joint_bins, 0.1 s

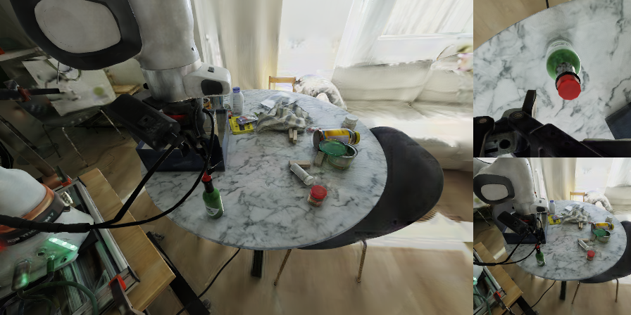R joints -11 -20 -27 -148 -10 131 -31, 327 -254 210, -1 1 -100, -1 100 1, 84. Camera 185 -529 494, 51 53 -68, 68 -73 -5

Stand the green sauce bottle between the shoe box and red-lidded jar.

128 128 128 128 128 128 128 255
